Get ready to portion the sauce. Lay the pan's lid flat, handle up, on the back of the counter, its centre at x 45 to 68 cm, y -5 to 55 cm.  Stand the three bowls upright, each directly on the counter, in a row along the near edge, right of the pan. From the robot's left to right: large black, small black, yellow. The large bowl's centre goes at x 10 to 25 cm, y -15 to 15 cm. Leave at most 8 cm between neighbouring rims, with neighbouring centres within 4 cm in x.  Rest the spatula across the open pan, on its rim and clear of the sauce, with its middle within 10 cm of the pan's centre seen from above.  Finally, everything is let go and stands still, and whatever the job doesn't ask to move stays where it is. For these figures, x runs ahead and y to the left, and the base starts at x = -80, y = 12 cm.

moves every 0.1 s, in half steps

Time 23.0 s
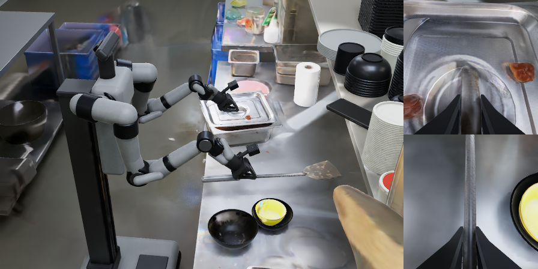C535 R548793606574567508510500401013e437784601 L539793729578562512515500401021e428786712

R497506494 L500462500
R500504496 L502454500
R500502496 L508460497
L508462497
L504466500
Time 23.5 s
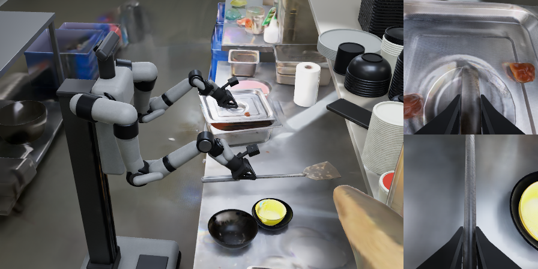C535 R548794605574567508510501401013e437784601 L538788730576564511515499401021e431785712

L506462499e519498490
L508464499e519498488
L508466499
L506468499
L506466501
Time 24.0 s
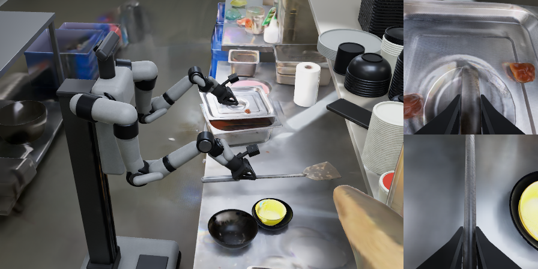C535 R548794605574567508510501401013e437784601 L539784729576564511515499401021e433785710

L506470501
L506476499
L506482499
L504484500
L506484497
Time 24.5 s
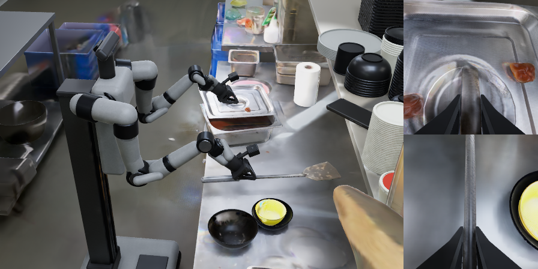C535 R548794605574567508510501401013e437784601 L539782730577563511515499401021e434785710

L506484499
L504488500
L502492500
L502496500
hold
